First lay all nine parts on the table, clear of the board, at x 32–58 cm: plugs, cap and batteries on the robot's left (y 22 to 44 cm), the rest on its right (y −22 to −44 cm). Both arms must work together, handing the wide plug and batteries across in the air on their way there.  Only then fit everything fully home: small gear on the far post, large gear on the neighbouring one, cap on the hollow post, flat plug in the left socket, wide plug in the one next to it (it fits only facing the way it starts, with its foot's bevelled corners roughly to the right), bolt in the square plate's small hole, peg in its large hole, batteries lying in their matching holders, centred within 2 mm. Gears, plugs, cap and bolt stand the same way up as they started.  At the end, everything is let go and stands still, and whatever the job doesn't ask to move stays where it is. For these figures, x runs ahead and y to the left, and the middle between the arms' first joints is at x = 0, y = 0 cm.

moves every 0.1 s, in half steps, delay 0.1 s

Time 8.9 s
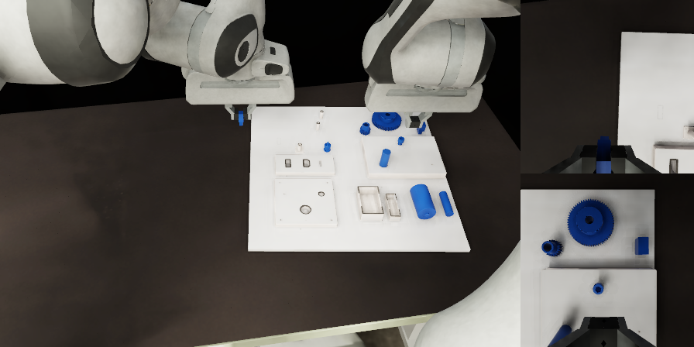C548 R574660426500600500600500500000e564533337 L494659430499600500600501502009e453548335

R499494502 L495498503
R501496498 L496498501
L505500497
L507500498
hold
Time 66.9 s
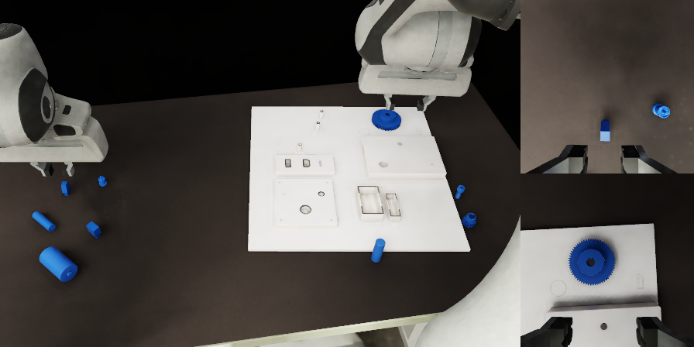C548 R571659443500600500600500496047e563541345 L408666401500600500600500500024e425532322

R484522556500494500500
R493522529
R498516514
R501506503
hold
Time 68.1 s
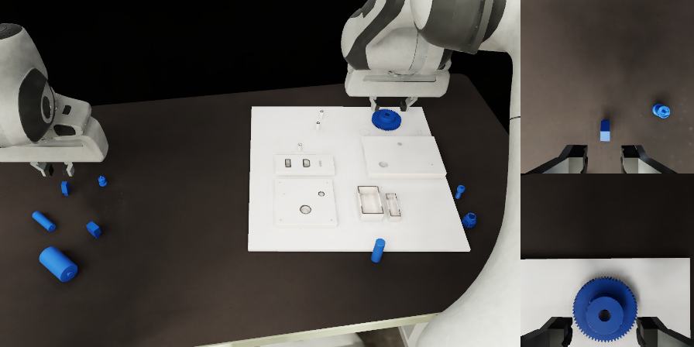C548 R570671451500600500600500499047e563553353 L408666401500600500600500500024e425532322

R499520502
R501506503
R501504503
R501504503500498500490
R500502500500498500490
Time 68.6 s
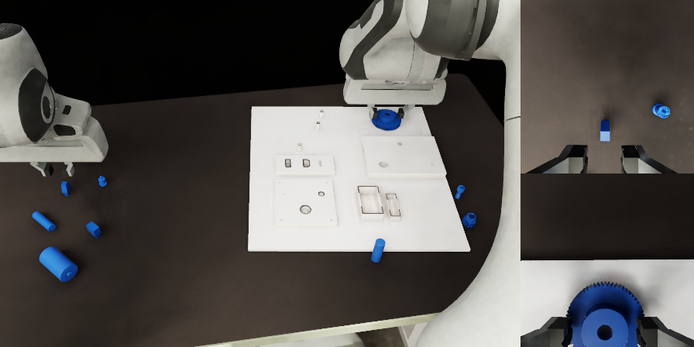C548 R569675451500600500600500499039e563556354 L408666401500600500600500500024e425532322

R500498500500500500484
R500498500500500500489
R500498500500500500490
R500498500500500500490
R500498500500500500491
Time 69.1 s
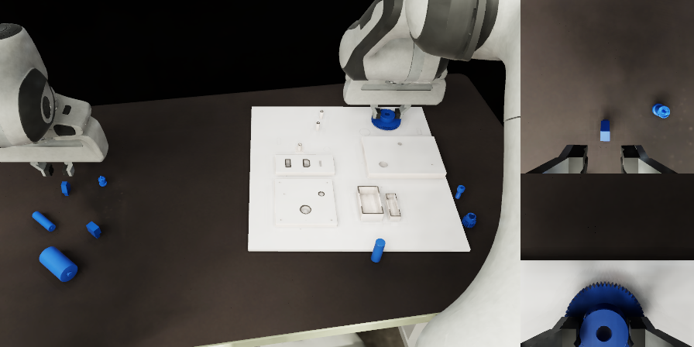C548 R569674451500600500600500500033e563556354 L408666401500600500600500500024e425532322

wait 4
R501488498
R501476498
R503444490
R508422482
R522430436
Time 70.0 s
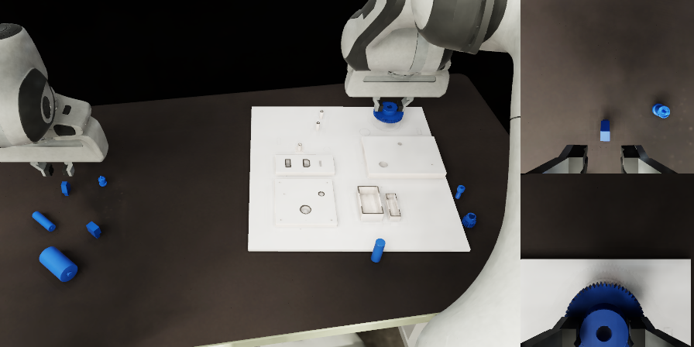C548 R570664450500600500600500500033e563549349 L408666401500600500600500500024e425532322

R537456396
R547490372
R546498376
R542500379
R542500379
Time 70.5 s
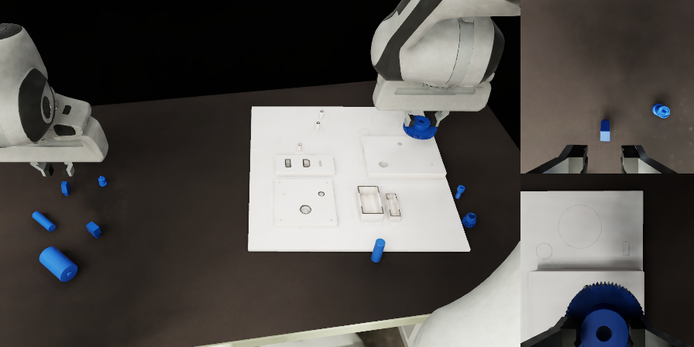C548 R581658420500600499600500500033e567531334 L408666401500600500600500500024e425532322

R543500377
R545498378
R544498380
R544498380
R543506384
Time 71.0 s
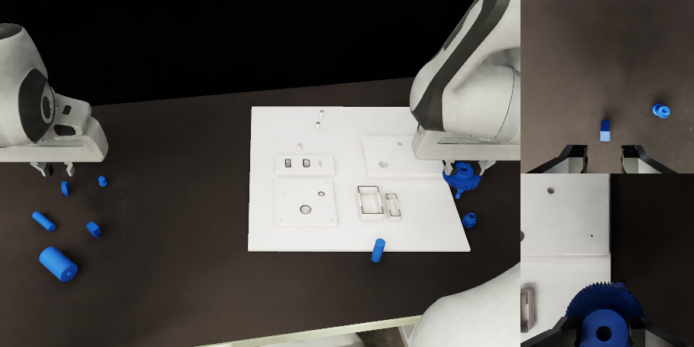C548 R592658389500600500600500500033e570521320 L408666401500600500600500500024e425532322

R541514385
R532536412
R524552436
R512558475
R506552494
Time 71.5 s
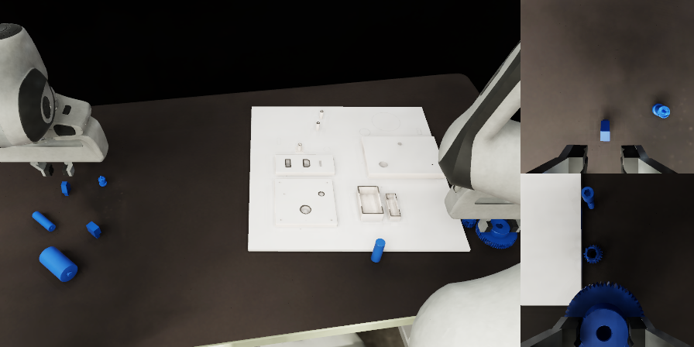C548 R599668367500600500600500500033e574520316 L408666401500600500600500500024e425532322

R502530507
R503516505
R503506503
R504504501
hold
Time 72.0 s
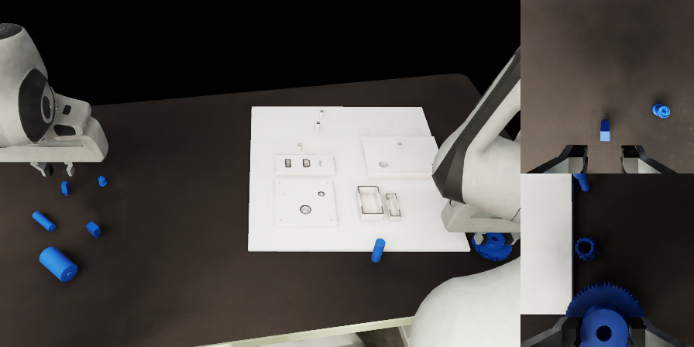C548 R599672368500600500600500500033e577523322 L408666401500600500600500500024e425532322

hold
hold
R503506503
R504512501
R502516501
R502514501
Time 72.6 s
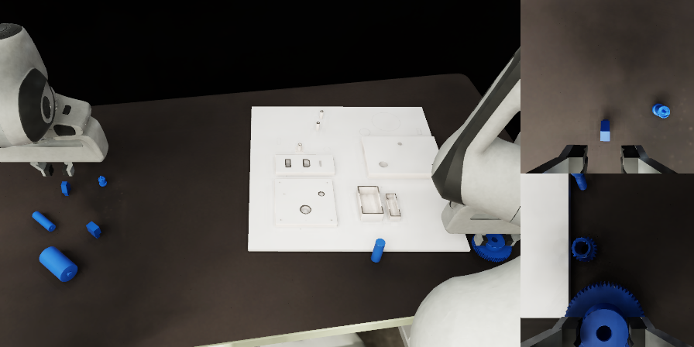C548 R600674368500600500600500500033e577525324 L408666401500600500600500500024e425532322

R501510503
R501508503
R502506501
R500504500
hold
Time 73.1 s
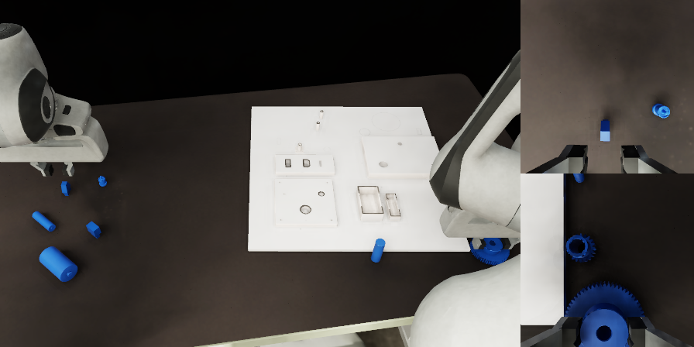C548 R600676368500600500600500500033e578526326 L408666401500600500600500500024e425532322

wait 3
R502500501500500500514
R502500501500500500509
R500500500500500500507
hold
R500492500
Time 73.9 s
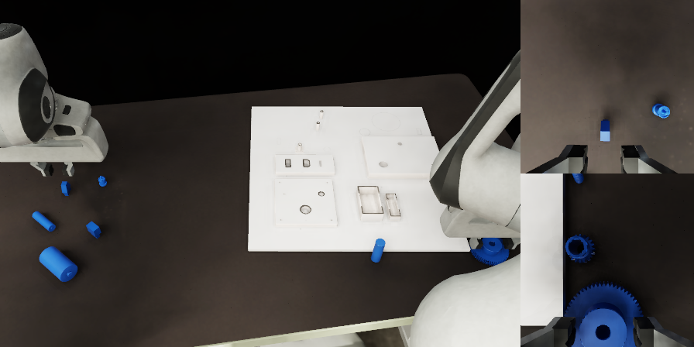C548 R600676368500600500600500500040e578525325 L408666401500600500600500500024e425532322

R500484500
R500466500500498500500
R499452497500496500500
R498454499500476500500
R497466501498458499500
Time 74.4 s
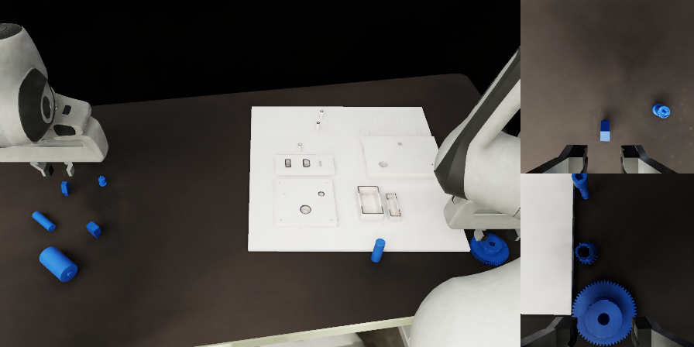C548 R600669369500600501600500505040e576522320 L408666401500600500600500500024e425532322

R496478511498450499500
R495480522500448500500
R493484529500448500490
R491492529498448499490
R490498531498448499500
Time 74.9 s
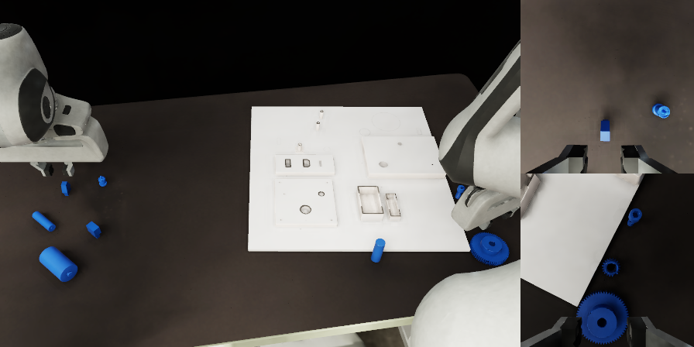C548 R598664374500600501587500550029e575520316 L408666401500600500600500500024e425532322

R492500533500448500506
R495502528500450500500
R495504523498456499500
R494504519498466499500
R496504518500472500500
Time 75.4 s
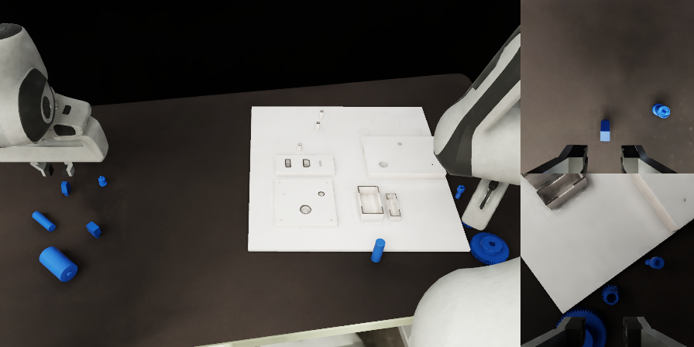C548 R595664381500600500554500584028e577521318 L408666401500600500600500500024e425532322

R499504508500482500500
R501506503500490500500
hold
hold
hold
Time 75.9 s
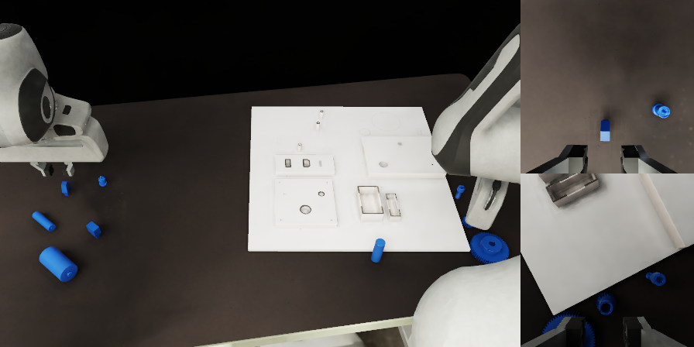C548 R595665383500600501546499589028e578523321 L408666401500600500600500500024e425532322

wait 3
R502512501
R502526501
R504544501
R504552501
R501538503
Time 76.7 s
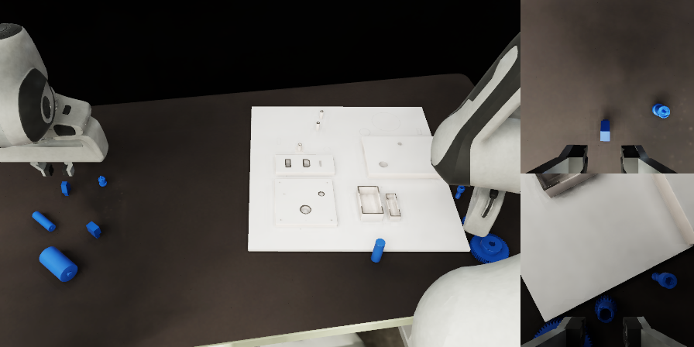C548 R595673382500600500546500589028e580526324 L408666401500600500600500500024e425532322

R501522503
R502508501
R502506501
R500504500498500499491
R500500500498500499491
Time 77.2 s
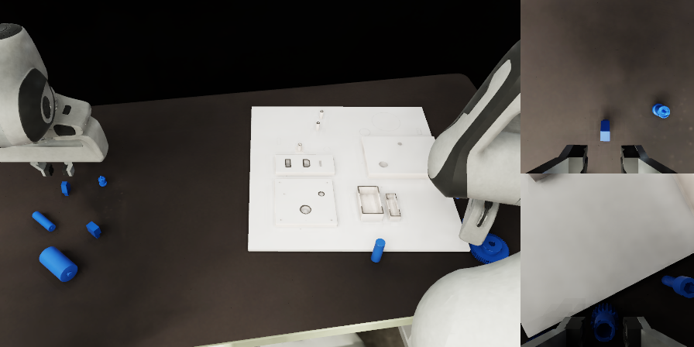C548 R595676383500600500546500589025e581529328 L408666401500600500600500500024e425532322

R502498501501500498476
R503500499501500498484
R501500498500500500486
R498500499500500500486
R500500500500500500486
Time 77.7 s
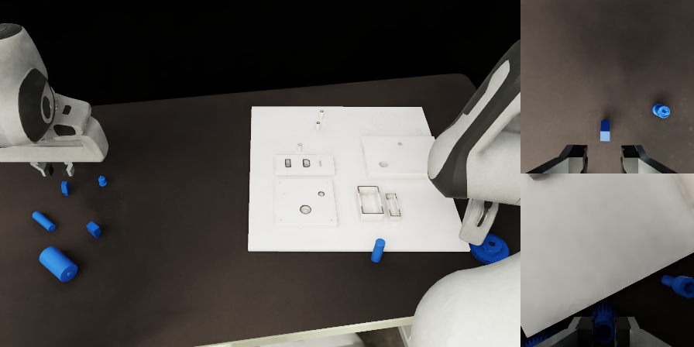C548 R595676383500600500546500589014e580528327 L408666401500600500600500500024e425532322

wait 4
R500486500
R500474500
R494440505
R488416511
R458420546
R430444576
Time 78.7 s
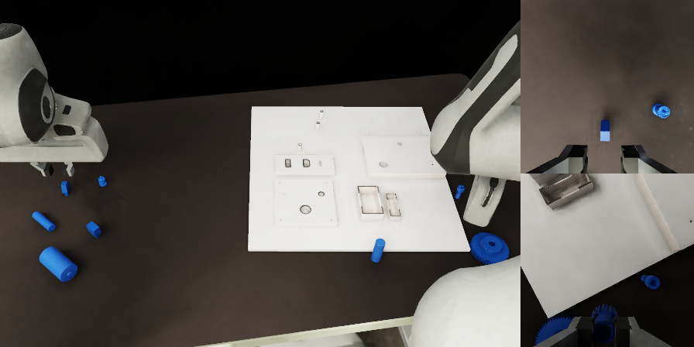C548 R593660386501600501546499589014e576523322 L408666401500600500600500500024e425532322

R409484601
R415500601
R424506600
R422504601
R417500604
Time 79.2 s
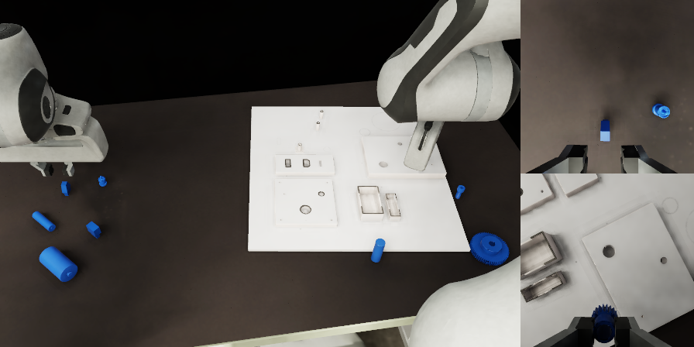C548 R569658412500600501546499589014e569527329 L408666401500600500600500500024e425532322

R417500602
R420502600
R419504602
R422504601
R424504602
